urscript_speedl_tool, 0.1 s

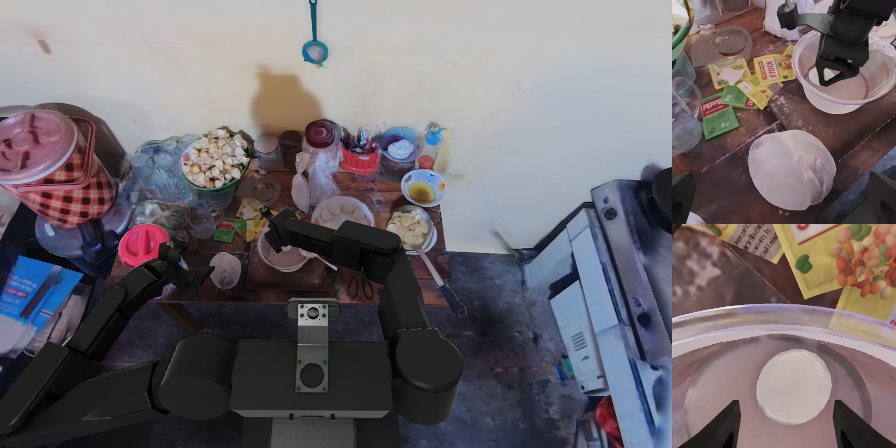R -152 1156 613, -9 99 12, 75 -1 66, 53. L -359 991 474, 49 57 66, 80 0 -60, 99. Camera 1219, 1 86 51, 100 -1 0

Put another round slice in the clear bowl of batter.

speedl(in_tool([-0.005, 0.046, -0.180, -0.36, -0.19, 0.75]), a=5) # right
rq_move(120) # right
speedl(in_tool([0.000, 0.000, 0.000, 0.00, 0.00, 0.00]), a=5) # left
rq_move(2) # left
